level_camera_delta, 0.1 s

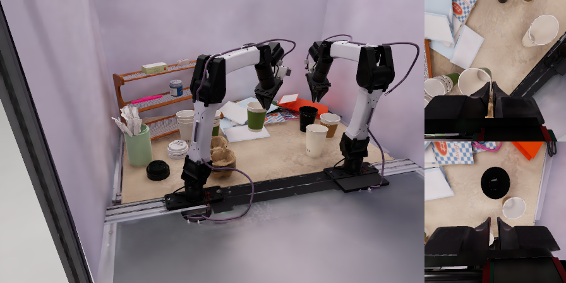R 456 481 1239, -1 90 43, 99 -4 10, 15. L 213 450 1095, 32 85 42, 72 6 -69, 5. Camera 675, -1 49 87, 100 1 0

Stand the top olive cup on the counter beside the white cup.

R473524534502494498499 L564525474505511497497
